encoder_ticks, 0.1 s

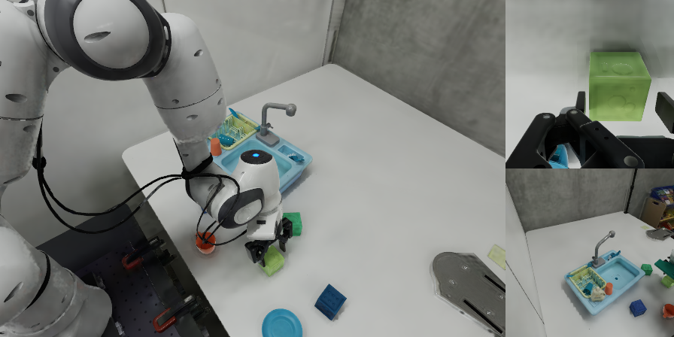R joints 16 40 -22 -137 -2 174 94, 456 -109 53, -2 -24 -97, 100 -2 -2, 72. Camera 191 -363 828, 41 53 -75, 79 -61 0
2234,2507,1803,485,2020,4032,3116,72

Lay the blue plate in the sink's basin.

2262,2446,1772,530,1992,3822,3066,72
